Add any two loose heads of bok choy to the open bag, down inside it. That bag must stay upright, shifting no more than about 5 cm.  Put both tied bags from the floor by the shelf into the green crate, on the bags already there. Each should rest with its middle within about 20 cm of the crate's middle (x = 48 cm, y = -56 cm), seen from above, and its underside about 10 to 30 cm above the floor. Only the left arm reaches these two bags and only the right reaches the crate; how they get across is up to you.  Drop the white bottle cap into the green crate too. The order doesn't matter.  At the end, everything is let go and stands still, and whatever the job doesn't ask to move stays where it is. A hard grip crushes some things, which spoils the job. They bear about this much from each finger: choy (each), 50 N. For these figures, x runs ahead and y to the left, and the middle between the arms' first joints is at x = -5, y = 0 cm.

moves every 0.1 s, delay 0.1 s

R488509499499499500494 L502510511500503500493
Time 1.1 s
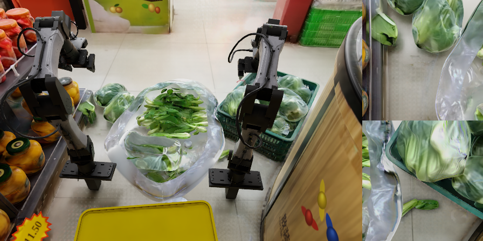C543 R571623446502587548600501493094 L398622457503588547600499497094

R476518499498498500494 L504520521501505500493
R467525498498498500500 L506529531501507500500
R478512499 L506521527501507500500
R481508500503503499493 L508518530503509499493
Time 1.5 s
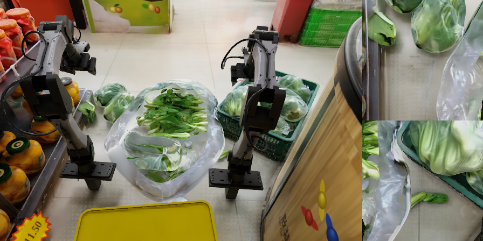C543 R563631445498591542600502499089 L398628461503589545600499495088

R479510501503503498493 L510518532505510499493
R469518500502501499500 L512526535504511498500
R480512500502502499500 L511520529503510498500
R482510501503504499493 L512519531504510498492
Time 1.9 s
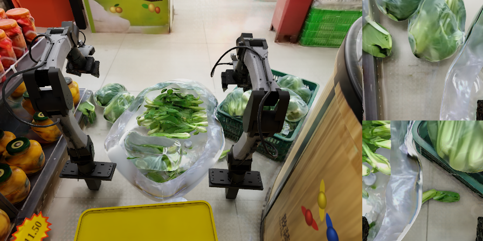C543 R554637443498592540600502502083 L399636469506589545599499489082

R479511503503504499493 L513519532505511498492
R470518500502502499500 L515525536504512498500
R480512501502503500500 L512521528503510498500
R482512502503504500493 L512521529504511498493
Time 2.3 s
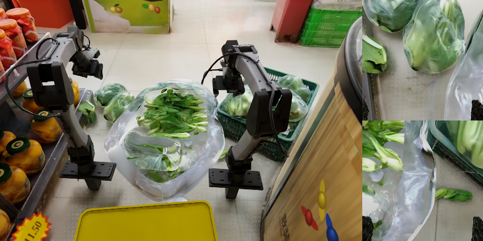C543 R545644443497593538600501504076 L400643477509589546599499483074

R479513503503503500493 L513521530504511498493
R471521501502501499500 L515526535504513498500
R480514502 L513522527503511498500
R482517504502503500494 L513524524503511498492
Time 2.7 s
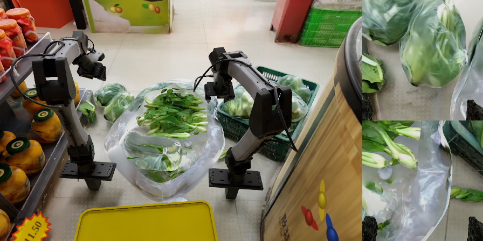C543 R537650441497593537600501507070 L401651485512588546597499476068

R481521505501503500494 L514525525504511498492
R474530503 L515532529504513497495
R481522504 L514527522502511497500
R484523505501502499500 L513529518502510497500
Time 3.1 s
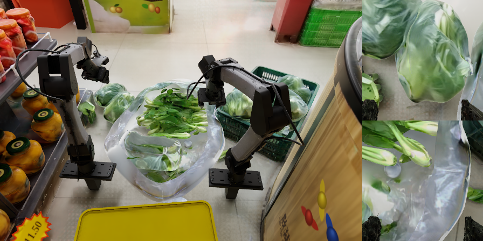C543 R530658440496594535600501508065 L403659492516588546595499469061

R483525506502502500500 L513530516503510497500
R479534503501500499500 L513538517503511497500
R485525503 L512531512502509498500
R485524505502502500495 L512532511503509498494
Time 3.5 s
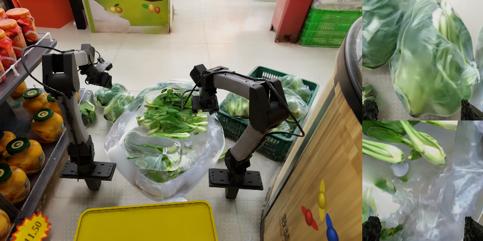C543 R524668440496594533600500510065 L404669496519587545593498464061

R484526506503502500495 L512531510504509497494
R481536504502500499500 L513539511504511497500
R487528503 L512533508502509497500
R488527506503501500500 L510519506502507497500
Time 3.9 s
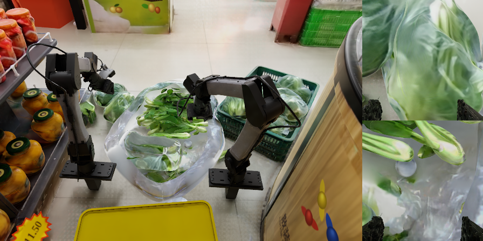C543 R519678439496595531599500511060 L405680497521587544591498459055

R487528508504501501500 L509504506503506498500
R486535505 L509499505503505497500
R489540505 L509500502502504497500
R491537507503502500500 L509501501501504497500
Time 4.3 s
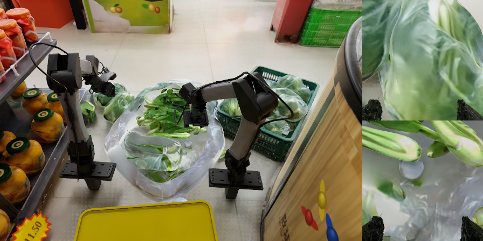C543 R516688439496595531599500513060 L405682499523586545590499457055

R492532509504502501500 L507502501501504498500
R494520509504502501500 L506503499500503499500
R494515509504501501500 L504503499
R495514508504501500500 L502504498
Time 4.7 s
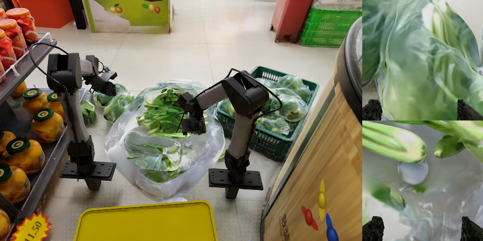C543 R514699440495595532599501512060 L407682499526585546589498454055

R497517505503501499500 L500504498
R499517502 L499503498
R500513502
R499510503
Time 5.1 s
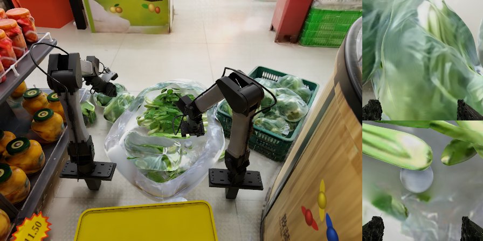C543 R513703440495595532599501513060 L408683499526585545588497453055

R500510502
R501511501
R501512501
R501509501
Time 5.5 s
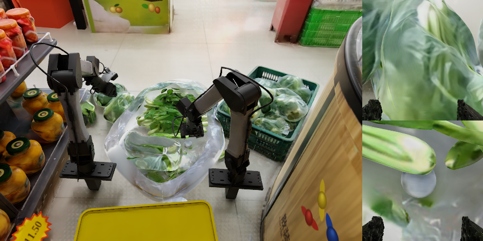C543 R512706441494594533599501512060 L408683499526585545588497453055

R501506501
R502503500
R503503499
R503503498
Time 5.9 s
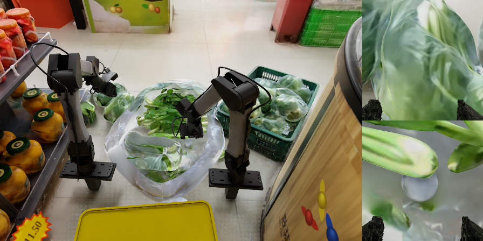C543 R512707441495594534599501512060 L408683499526585545588497453055

R503502499
hold
hold
hold
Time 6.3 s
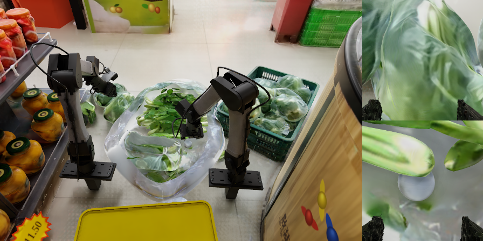C543 R513708441496594534599500511060 L408683499526585545588497453055

hold
R498513502 L502510505
R495526504 L505519510
R494534507 L508529515
R493533510 L511533517
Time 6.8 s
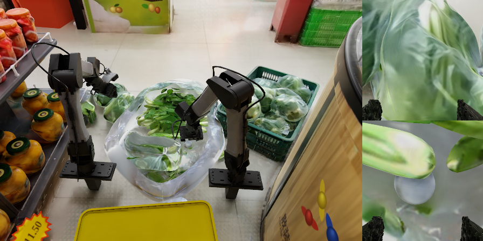C543 R513715441499595531599497511060 L408688500527586544588497453055

R491526514503500503500 L509528518
R491522517503500504500 L507522519502497500500
R492517517503500504500 L505516519503497500495
R491513518504500504500 L504514520503497500495
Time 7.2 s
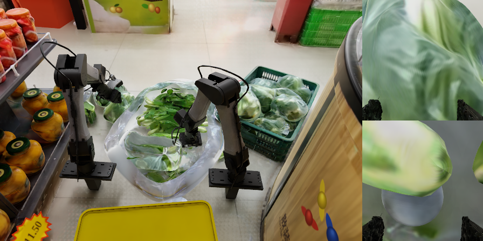C543 R513724442500595531599497511060 L411697503527587542588496452054

R491505517504500504500 L503507517503497501489
R491499517504500504500 L503506513502498501491
R500500500500500500500 L500500500500500500500
L500500500500500500504
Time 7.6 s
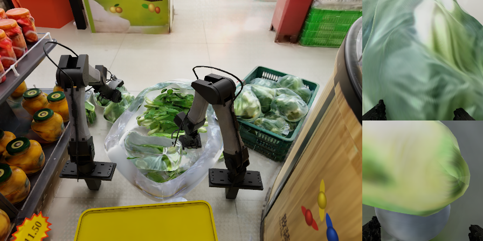C543 R512727442499595531599497511060 L411698507526585546588498453043

hold
hold
hold
hold
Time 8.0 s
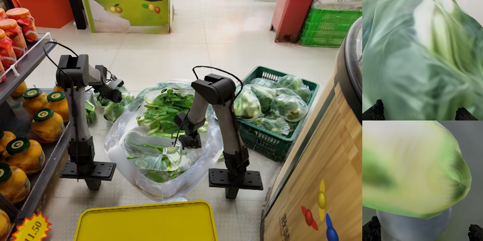C543 R512727442499595532599497511060 L411698507527585546588498453046

R500498501500500501500
R498497502501500501500
R496496504502500502500
R495496507502500503500
R496496508502500503500
R494496511502500503500
R494495513502500503500
R494495513502500503500
R493495512502500503500
R492496511502499503500
R492496511502499503500
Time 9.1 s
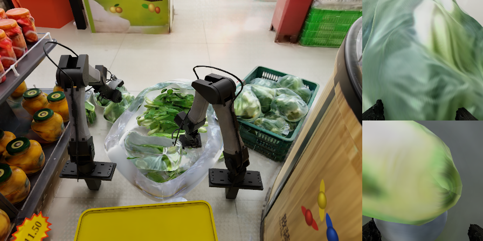C543 R513727443499595532599497510060 L411698507527585546588498453046

R492496511502499503500
R492496511502499503500
R493497509501499503500
R495498505
R497500501
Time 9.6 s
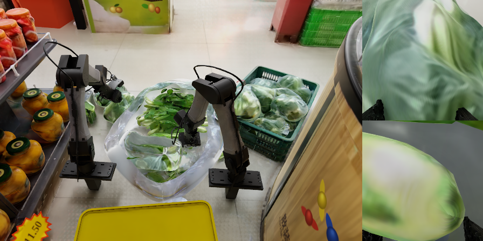C543 R511726446498594534599499510060 L411698507527585546588498453046

R498501499
R498501499
hold
hold
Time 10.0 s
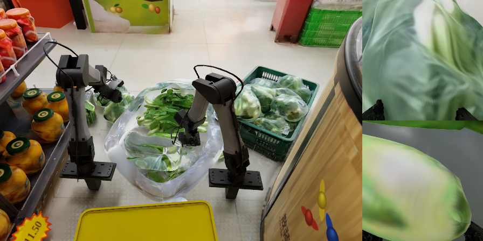C543 R511726446496594533599500511060 L411698507527585546588498453046

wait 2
L501503501499499500500
L502507503498498500500
L502507503498498500496
L502506503
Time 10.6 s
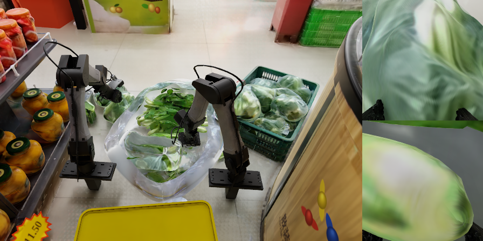C543 R511726446496594533599500511060 L411699507526585546588498453045

L502506503
L502506502
L502506502
L502506502
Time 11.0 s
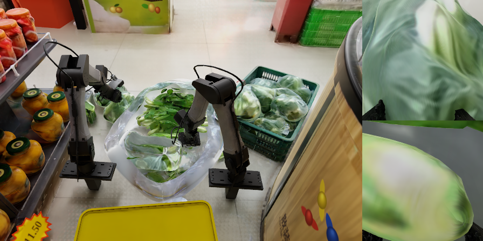C543 R511726446496594533599500511060 L411699507526585546589498454043

R500500500501500499493 L502506501499499500493
R500500500501500499493 L501506501498500500493
R500500500501500499487 L501506500498500500487
R501499501500501499487 L501506499498500500487
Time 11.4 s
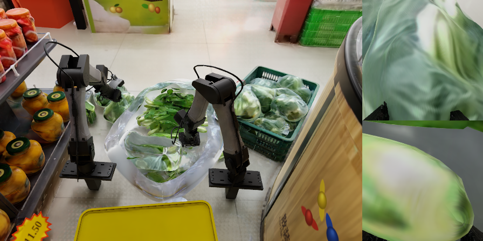C543 R510727446496594533599500511049 L412698508525585547589499454033

R502499501500501499487 L501506497498500500487
R502499501500500499487 L500506496497500500487
R502500499500500499487 L501506496497500499487
R502500499500500499493 L501506496497500499487
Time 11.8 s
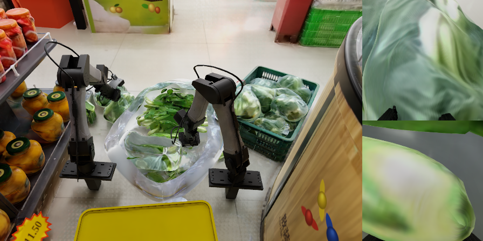C543 R510726446496594533599500511042 L412699509525585547589499454022

R502500499500500499493 L501506495497500499488
R502500499500500499493 L501506495497500499489
R502500499 L501506495497500499493
L501506495497500499493
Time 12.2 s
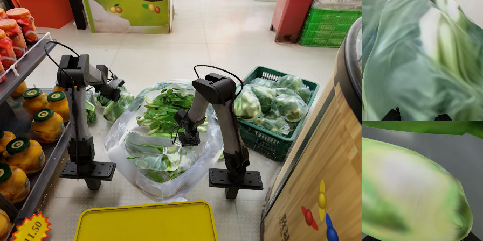C543 R511726446497594534599500511042 L412699509525585547589499454020

R502499494 L501491495497500499493
R502498489 L501476495
R503497486 L501463496
R503493483 L501448498
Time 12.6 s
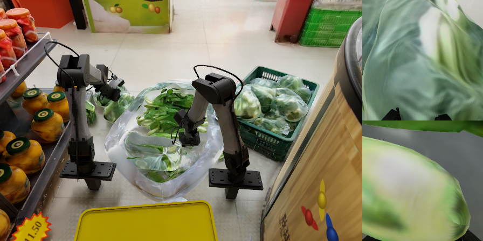C543 R511726446497594534599499511042 L412698508525586545589498454020

R503489482 L502434500
R502486484 L502423503504500498490
R500487490 L502426508508500498490
R500491493 L503428513513501497490
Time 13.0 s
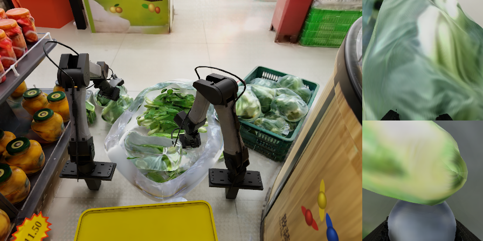C543 R511725442497594534599499512042 L411697503523591533589493456021

R502495494 L504430519517501497490
R503496493 L504430522518501497490
R502496494 L504430524519501497490
R502496494 L504430524519501497490
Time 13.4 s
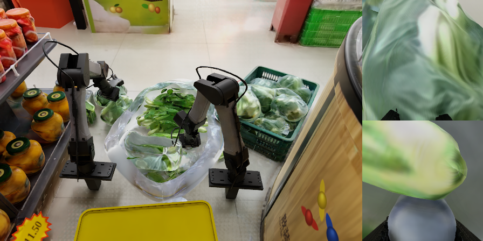C543 R511724442497594534599499511042 L411696501523593530589492456020

R501496495 L504433524519501497490
R501490497 L504424523519502497490
R501485497 L504421518516503496490
R502482497 L504424511511505496490
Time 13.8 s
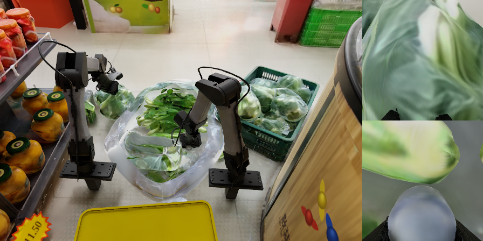C543 R511721441496594534599500511042 L412682505524590537589495455020

R502481497 L501428508510509497490
R504483495 L499432505509513498490
R505484494 L500437499507516497490
R505472496 L502437492505520497490
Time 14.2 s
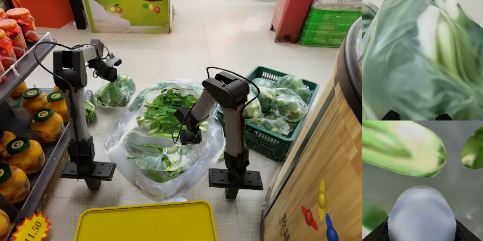C543 R512715440496594535599501511042 L412664509529586541585497447020

R505461497499501499490 L506436489505524496490
R506447500 L519446482503527495490
R505438503 L530461477501530494490
R508441504499502499490 L539487471497529494490
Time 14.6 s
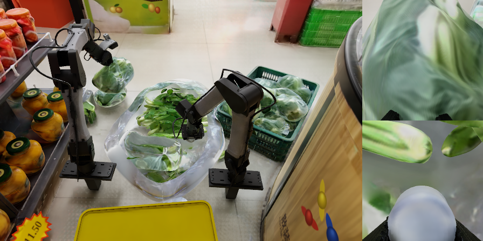C543 R513703439495594535599501511042 L413641508536582544575503434020

R512449502498502498490 L545503468494527494490
R517459500496502496490 L547508470494525494490
R524465501496503496490 L548504471496523493490
R528465504498503497490 L547499473499522492490
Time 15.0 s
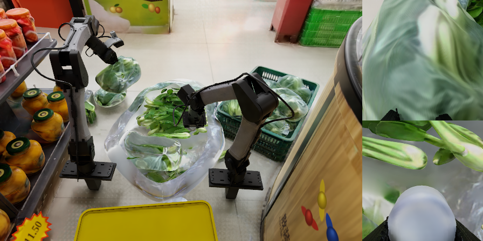C543 R515686440495593536600502508042 L424638500545583532558500418020

R531464506499504498490 L545496473500521492490
R521472506 L534496477500516492490
R524476507500502499490 L535494474500516492490
R530480508500502499490 L537493472500516492490
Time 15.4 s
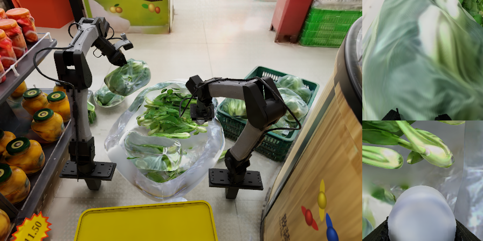C543 R523677441499593536600500501042 L435638495552582523543498410020

R537477511501504500490 L543490469500518492490
R526479510 L537488471500516492490
R524479511502501502490 L539488472500516491490
R526480511502501502490 L539489473500515491490
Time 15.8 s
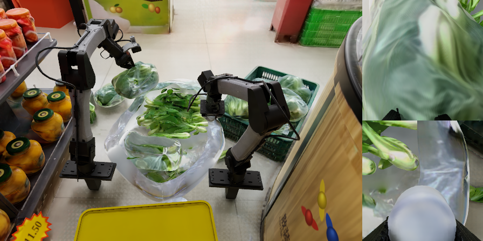C543 R536673442505593536600498494042 L447639490556582515529497404019

R533477514503503502490 L543490474500515491490
R523479513503500503490 L537491476500513491490
R523479513503499503490 L539493479499513491490
R526480513503500503490 L541496483499513491490
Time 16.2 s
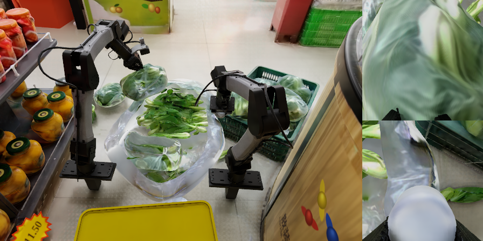C543 R547669444507593536599497487042 L458639485558581508518497402019

R533477515503502503490 L545499485499514491490
R523479514504500502490 L539499489499512491490
R523480515504499502490 L542503492499512491490
R526482516504499503490 L543509495498513491490
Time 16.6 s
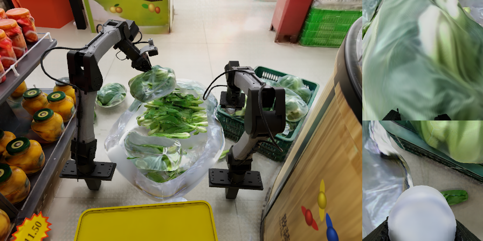C543 R557665446510593536598497480042 L467637481560580504509498400019

R536481519504502503490 L548512497497513492490
R526484518503500502490 L542511498498512492490
R525489520503499502490 L529507498497509492490
R528491521502499502490 L515502498497506492490
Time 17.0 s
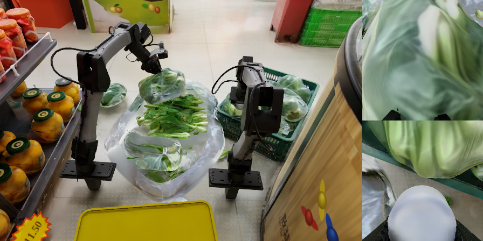C543 R568660449513592538597497474042 L479641479561579497498498400019

R537490524503502502490 L509499499497504493490
R528490523503500502490 L507500500497503493490
R527491525504499502490 L506501499497503493490
R530492527505500502490 L506502499496503494490
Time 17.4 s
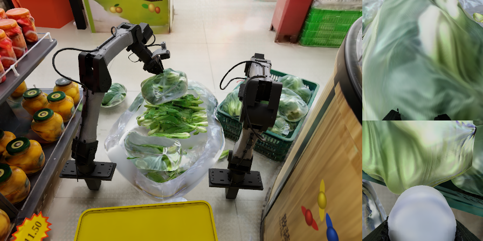C543 R578659452515592537595497469042 L480640479562579498497499400019

R539492531505501502490 L506503499496503494490
R530493528505500501490 L505504500497503495490
R531493530506500501490 L504503500498502496490
R533493532507500500490 L503500499499501497490
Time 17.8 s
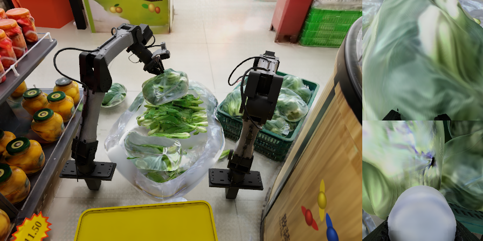C543 R587659456516592535593497464042 L481641480564576495496497400019

R543493536508502500490 L502500499
R535494532508501500490 L501501498
R534500533508501500490 L500502498
R535505534508502500490 L499502498
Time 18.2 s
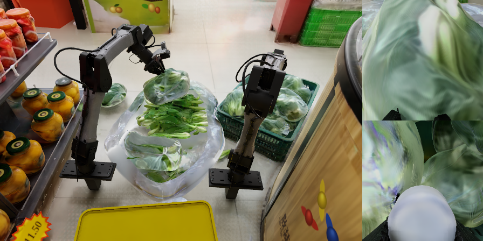C543 R597659460518592535591498459042 L482640480566575494494497400019

R541508536509503499490
R535506532509502499490
R526508528509501499490 L499498499
R519509527509500498490 L499497499
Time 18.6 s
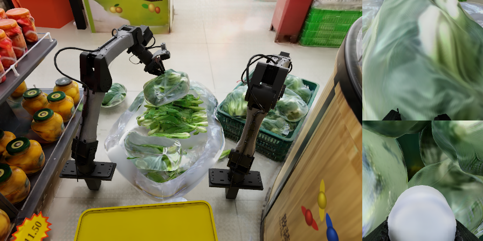C543 R606664465520592534589498454042 L482641480566575493494496400019

R517513526509499498490 L499497499
R515517522507500499490 L499497499
R513520517505500500490 L499497499
R512519515505500501490 L499497499
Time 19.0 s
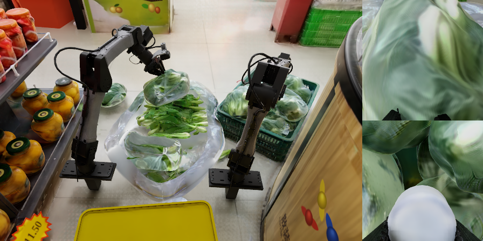C543 R608666468522590538589498454042 L482641480566575493494496400019

R512517515505501501490 L499497499
R512516514505501501490 L499497499
R512516514505501501490 L499498499
R511517513504501501490 L499498499
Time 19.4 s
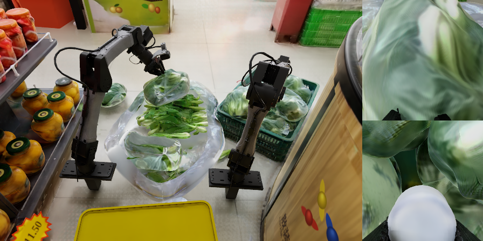C543 R609669469523590538588498453042 L482641480566575493494496400019

R511515512504501501490 L499498499
R510512511504500501490 L499498499
R509509510504500501490 L499498499
R509508510504500501490 L499498499
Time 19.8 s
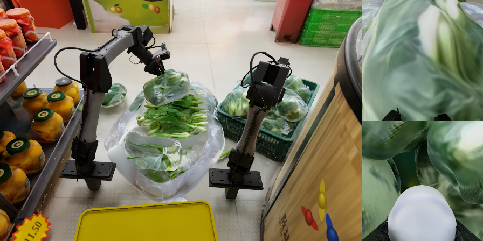C543 R609671470523589539588498453042 L482641480566575493494496400019

R509508510504500501490 L499498499
R508508510503500501490 L499498499
R506508508503500501490 L499498499
R503504507 L500498499
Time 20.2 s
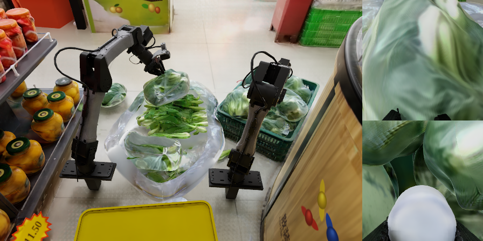C543 R611673471523589539588499452042 L482641480566575493494496400019

R501500505 L500498499
R500499503 L500498499
L500498499
L500498500
